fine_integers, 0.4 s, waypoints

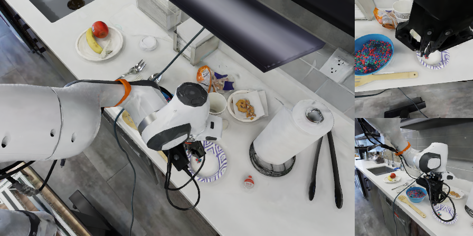R 535 -220 95, 0 -4 -100, -20 -98 4, 14. Camera 302 -369 876, 34 30 -89, 66 -75 0
53468,-22024,9509,30908,-3078,4,1388

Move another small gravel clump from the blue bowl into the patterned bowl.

54163,-28904,7796,31325,-2830,-3,0
